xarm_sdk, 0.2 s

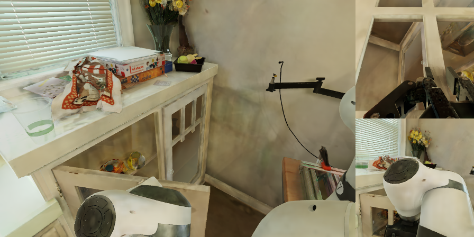R 530 169 182, 15 -59 -80, 97 25 -1, 26. Camera 305 474 720, 34 -79 -51, -92 -39 0
arm.set_servo_cartesian([530.2, 169.4, 181.7, -179.6, 37.3, 104.6])
arm.set_gripper_position(247)

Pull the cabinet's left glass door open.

arm.set_servo_cartesian([531.2, 167.6, 182.6, -180.0, 37.8, 103.7])
arm.set_gripper_position(1)
